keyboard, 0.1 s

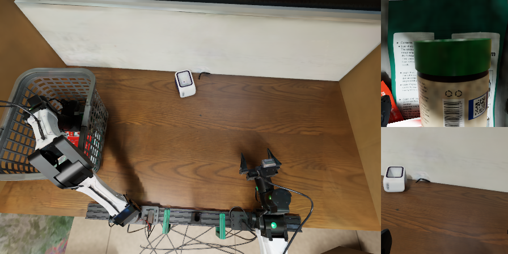R 263 713 201, -13 5 99, 98 -12 13, 97. L -480 806 352, 8 95 29, 100 -8 1, 97. Camera 908, 2 92 40, 100 -2 0

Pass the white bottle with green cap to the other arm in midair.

L> f3 w1
